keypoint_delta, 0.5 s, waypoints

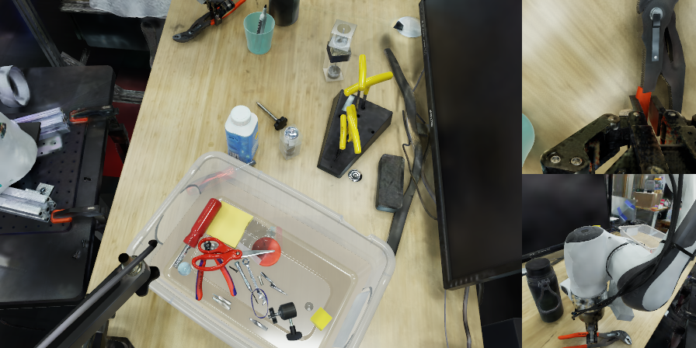R -118 795 869, -5 100 -1, -66 -2 75, 14. Camera 815, 0 89 45, 100 0 0

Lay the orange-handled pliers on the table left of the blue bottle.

R500500500509501490492500510
